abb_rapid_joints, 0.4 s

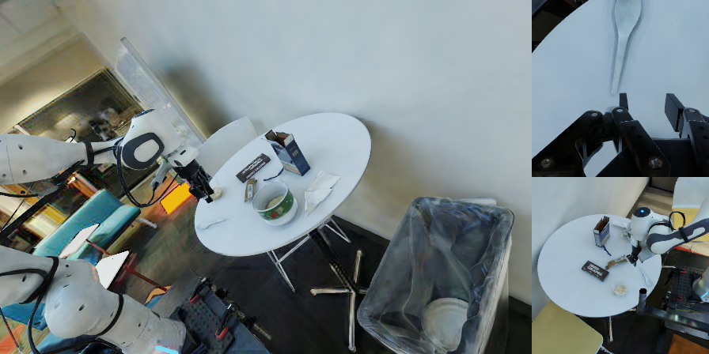R joints -1 -15 8 -143 7 127 44, 427 68 102, -5 6 -100, 67 74 1, 42. Camera 243 -761 509, 38 78 -50, 60 -62 -50
MoveAbsJ [-1.0,-14.7,8.3,-142.6,6.7,126.6,43.7], vmax, fine, tool0;
g_MoveTo 41.5;

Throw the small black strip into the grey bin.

MoveAbsJ [-1.7,-10.8,8.0,-138.4,6.0,126.3,42.9], vmax, fine, tool0;
g_MoveTo 40.7;
